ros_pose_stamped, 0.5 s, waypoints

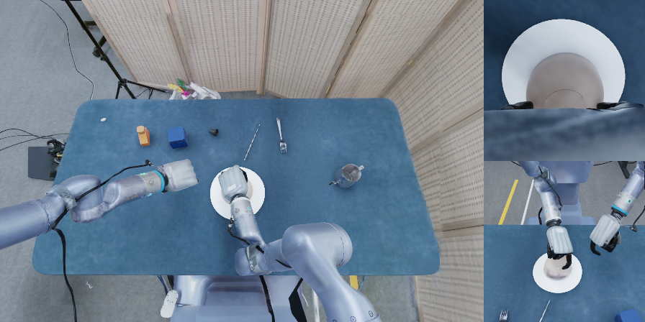R 443 4 76, 1 0 -100, 85 52 1, 72, tips -19 87 123, -31 146 133, -29 79 78, -42 81 65, -57 77 56. L 425 191 135, -16 31 -94, 41 -84 -35, 70, tips 14 79 128, 30 139 145, 31 72 91, 42 74 73, 59 72 65. Camera 226 -25 849, 38 2 -93, 3 -100 -1
right_pose: {position: {x: 0.4429, y: 0.0041, z: 0.0760}, orientation: {x: 0.489, y: 0.872, z: 0.002, w: 0.005}}
right_gripper: {position: 0.0718}
right_thumb: {thumb_x: -0.0194, thumb_y: 0.0868, thumb_z: 0.1232}
right_index: {index_x: -0.0306, index_y: 0.1463, index_z: 0.1329}
right_middle: {middle_x: -0.0290, middle_y: 0.0787, middle_z: 0.0778}
right_ring: {ring_x: -0.0424, ring_y: 0.0814, ring_z: 0.0651}
right_little: {little_x: -0.0567, little_y: 0.0768, little_z: 0.0562}
left_pose: {position: {x: 0.4255, y: 0.1906, z: 0.1352}, orientation: {x: -0.958, y: -0.222, z: 0.043, w: 0.174}}
left_gripper: {position: 0.0703}
left_thumb: {thumb_x: 0.0143, thumb_y: 0.0790, thumb_z: 0.1279}
left_index: {index_x: 0.0297, index_y: 0.1386, index_z: 0.1447}
left_middle: {middle_x: 0.0312, middle_y: 0.0720, middle_z: 0.0910}
left_ring: {ring_x: 0.0420, ring_y: 0.0737, ring_z: 0.0726}
left_little: {little_x: 0.0589, little_y: 0.0722, little_z: 0.0654}

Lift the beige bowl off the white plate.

right_pose: {position: {x: 0.4395, y: 0.0030, z: 0.0730}, orientation: {x: 0.490, y: 0.872, z: 0.000, w: -0.001}}
right_gripper: {position: 0.0000}
right_thumb: {thumb_x: -0.0145, thumb_y: 0.0986, thumb_z: 0.1094}
right_index: {index_x: -0.0310, index_y: 0.1413, index_z: 0.1331}
left_pose: {position: {x: 0.4256, y: 0.1904, z: 0.1353}, orientation: {x: -0.958, y: -0.222, z: 0.042, w: 0.174}}
left_gripper: {position: 0.0687}
left_thumb: {thumb_x: 0.0143, thumb_y: 0.0788, thumb_z: 0.1280}
left_index: {index_x: 0.0297, index_y: 0.1388, index_z: 0.1447}
